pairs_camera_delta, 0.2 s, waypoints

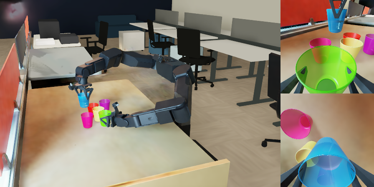R -362 20 1731, -1 94 35, -78 -22 58, 73. L -211 144 1629, -85 -8 52, 52 -29 80, 69. Base. Camera 783, 0 -94 -34

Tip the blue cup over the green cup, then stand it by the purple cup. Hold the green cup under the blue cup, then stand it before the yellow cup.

R: rotation rx=+0.0 ry=+0.1 rz=+0.1 grip=-8 | L: position x=+0 y=+0 z=+0 rotation rx=+0.0 ry=+0.0 rz=+0.1 grip=-7 | base forward=+0 left=+0 turn_left=+0.0
